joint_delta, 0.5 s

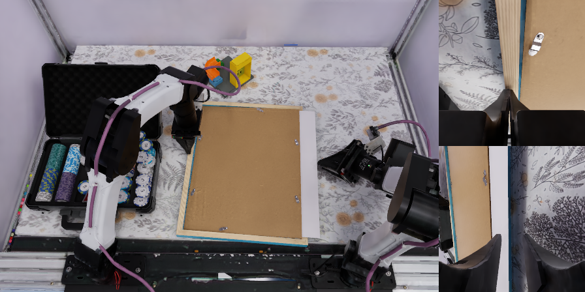R joints -24 90 24 13 -54 21, 290 -274 38, 66 59 -46, -4 -58 -81, 27. L joints -27 127 101 -65 3 -21, 340 111 33, -2 -5 -100, -10 -99 5, 0. Camera -186 -5 929, 51 3 -86, 2 -100 -2

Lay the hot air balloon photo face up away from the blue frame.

R584473441617578609501 L498510500503493498500
